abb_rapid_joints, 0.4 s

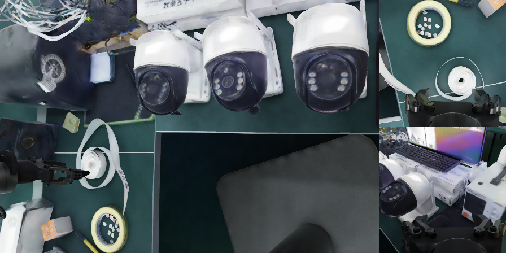R joints 83 -74 -87 116 3 -29 -78, 292 -448 190, 74 31 -60, 38 -92 -1, 89. L joints -65 -47 143 -109 67 -30 4, 369 338 102, 0 0 -100, 50 87 0, 85. Camera 209 -290 693, 22 44 -87, -27 -83 -49
T_ROB_R: MoveAbsJ [82.7,-74.4,-86.7,115.8,3.5,-28.6,-78.3], vmax, fine, tool0;
T_ROB_R: g_MoveTo 89.4;
T_ROB_L: MoveAbsJ [-65.5,-46.8,143.2,-108.7,67.4,-30.2,3.5], vmax, fine, tool0;
T_ROB_L: g_MoveTo 84.8;

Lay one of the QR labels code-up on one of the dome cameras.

T_ROB_L: MoveAbsJ [-64.4,-53.1,142.0,-110.7,53.8,-29.6,11.5], vmax, fine, tool0;
T_ROB_L: g_MoveTo 15.1;
